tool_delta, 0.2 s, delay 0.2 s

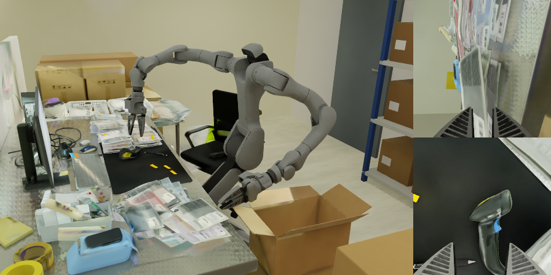R -404 700 1983, -7 98 -16, -92 0 39, 64. L 67 790 1351, -84 24 -49, 17 97 20, 23. Base. Camera 841, 0 34 94, 100 0 0

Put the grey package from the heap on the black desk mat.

R500500500500500500501 L503503527504498499499 B500500500
